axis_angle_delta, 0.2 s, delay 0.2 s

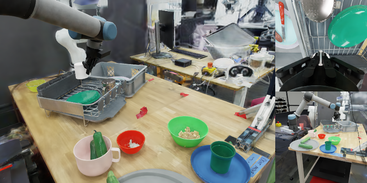R 596 431 184, -19 34 -92, -89 -46 1, 5. Camera 180 -547 521, 55 72 -42, 77 -63 -5

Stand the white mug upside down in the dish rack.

position: -0.5 0.5 -1.3; rotation: 0.81 0.11 0.58 1.7; gripper: 0.0
